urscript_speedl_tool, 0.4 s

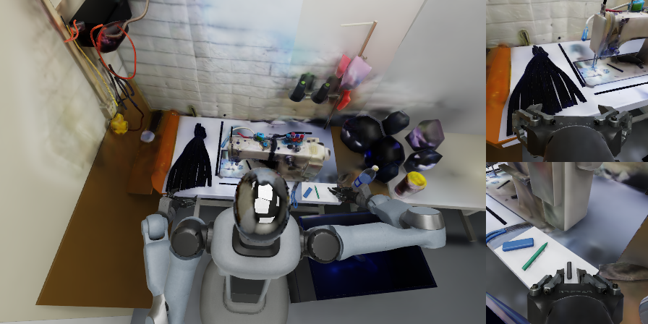R 527 1311 582, -44 70 56, 79 1 61, 23. L -249 1189 511, 27 59 76, 94 1 -34, 103. Camera 1329, 2 87 50, 100 -2 0

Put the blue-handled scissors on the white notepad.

speedl(in_tool([0.021, -0.004, -0.016, -0.03, 0.00, 0.02]), a=5) # right
rq_move(197) # right
speedl(in_tool([0.000, 0.000, 0.000, 0.00, 0.00, 0.00]), a=5) # left
rq_move(0) # left
